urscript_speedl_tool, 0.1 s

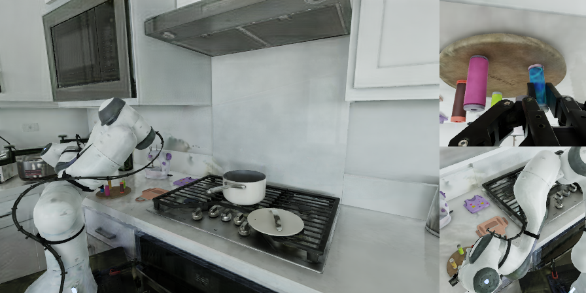R -665 415 1177, 30 73 62, -90 0 43, 15. Camera 465, 0 17 99, 100 1 0

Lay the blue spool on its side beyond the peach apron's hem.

speedl(in_tool([-0.023, 0.001, -0.027, 0.04, 0.01, -0.09]), a=5)
rq_move(254)
